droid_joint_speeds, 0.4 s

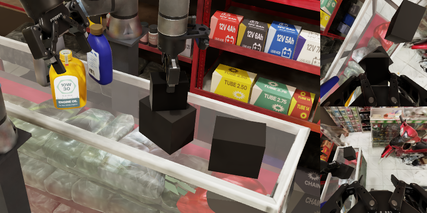R joints -72 -54 -111 -78 82 15, 379 -449 431, 47 0 -88, 1 -100 0, 87. L joints -127 -114 -81 -76 90 -71, 436 -113 198, -1 0 -100, 56 -83 0, 59. Camera 838 -1043 894, -33 72 -61, 90 44 3

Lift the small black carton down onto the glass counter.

[0.00, 0.00, 0.00, 0.00, 0.00, 0.00, 0.00, 0.00, 0.02, 0.05, -0.08, 0.00, 0.00, 0.79]
